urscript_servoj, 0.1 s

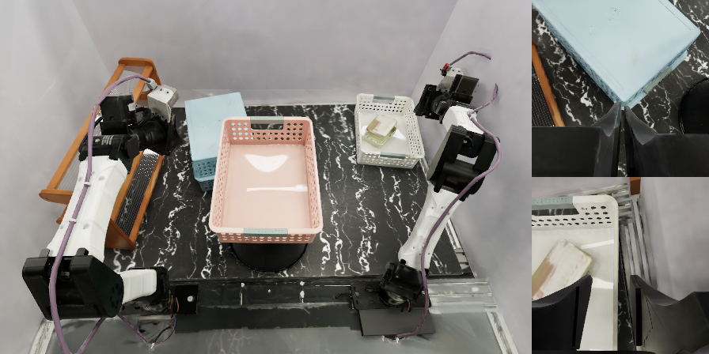R joints -27 130 108 -10 -18 -4, 579 -529 133, 85 -8 -52, -15 -98 -10, 40. L joints 1 69 69 -36 27 17, 338 242 274, 74 -43 -51, -49 -87 1, 0. Camera -199 21 864, 57 0 -82, -2 -100 -1
servoj([-0.4645, 2.2710, 1.8770, -0.1771, -0.3117, -0.0616]) # right
rq_move(142) # right
servoj([0.0133, 1.1973, 1.1992, -0.6205, 0.4691, 0.2956]) # left
rq_move(255) # left

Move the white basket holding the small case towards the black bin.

servoj([-0.4605, 2.2980, 1.7987, -0.0725, -0.3059, -0.0572]) # right
rq_move(140) # right
